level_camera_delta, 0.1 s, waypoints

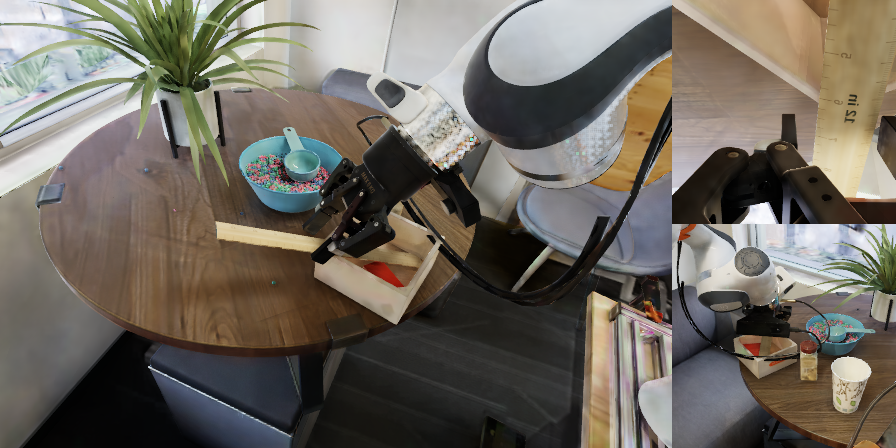R 9 324 330, -61 77 -17, 25 -1 -97, 50. Camera 399, 7 66 75, 99 -10 0

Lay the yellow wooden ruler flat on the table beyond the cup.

R499498497499501501460
